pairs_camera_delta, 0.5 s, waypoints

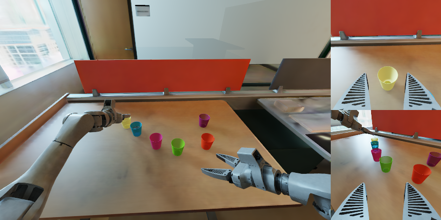R 205 236 591, -54 10 83, 76 -36 54, 103. L -291 36 874, 0 -1 100, 100 0 0, 102. Base. Camera 661, 0 -83 -56

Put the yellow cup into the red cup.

R: rotation rx=-0.1 ry=+0.1 rz=+0.0 grip=-1 | L: position x=+0 y=+2 z=+7 rotation rx=+0.1 ry=-0.1 rz=+0.2 grip=-1 | base forward=+5 left=-2 turn_left=+0.0
